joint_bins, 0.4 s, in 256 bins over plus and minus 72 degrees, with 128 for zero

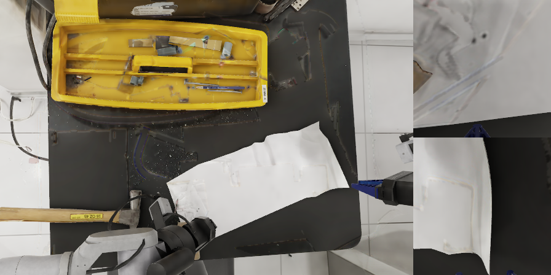R joints -10 -62 9 -55 -99 79 -135, 241 -451 70, 11 51 -86, 18 -86 -48, 30. L joints -29 26 -77 -109 24 56 -37, 130 -95 34, 5 -49 -87, 65 -65 40, 0. Camera 302 4 847, 6 -11 -99, 0 -99 11

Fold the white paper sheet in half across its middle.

124 135 131 135 131 124 125 76 128 124 127 136 128 123 130 0
